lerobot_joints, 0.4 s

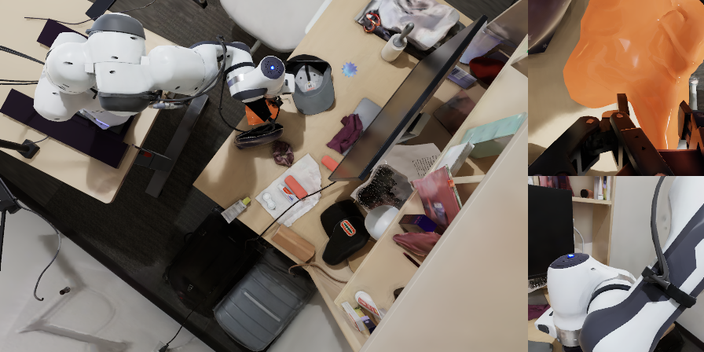R joints 9 36 20 -116 -21 147 -29, 504 287 44, -4 -1 -100, -96 29 4, 40. Camera 660 -52 1360, -3 5 -100, 90 44 0
{"j1.pos": 8.7, "j2.pos": 36.3, "j3.pos": 20.0, "j4.pos": -116.0, "j5.pos": -20.9, "j6.pos": 146.8, "j7.pos": -28.9, "grip.pos": 45}

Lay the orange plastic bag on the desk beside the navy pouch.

{"j1.pos": 10.3, "j2.pos": 38.4, "j3.pos": 18.6, "j4.pos": -113.7, "j5.pos": -22.7, "j6.pos": 148.7, "j7.pos": -28.2, "grip.pos": 9}
